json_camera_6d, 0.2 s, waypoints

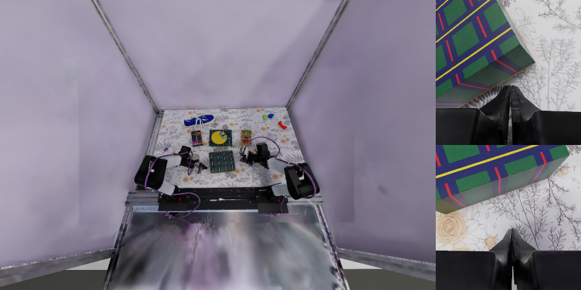R 163 107 1000, -79 5 62, 25 -88 39, 0. L -81 157 982, 90 33 28, -32 94 -10, 0. Camera 958, -2 -50 -86
{"right": {"position": [0.163, 0.107, 1.000], "rotation": [-0.565, -0.464, -0.682, 0.250, -0.884, 0.395], "gripper": 0.000}, "left": {"position": [-0.081, 0.157, 0.982], "rotation": [0.295, -0.004, -0.956, -0.315, 0.944, -0.101], "gripper": 0.000}}

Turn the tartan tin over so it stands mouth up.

{"right": {"position": [0.151, 0.119, 0.990], "rotation": [-0.463, -0.261, -0.847, 0.018, -0.958, 0.286], "gripper": 0.000}, "left": {"position": [-0.081, 0.157, 0.982], "rotation": [0.295, -0.004, -0.956, -0.315, 0.944, -0.101], "gripper": 0.000}}
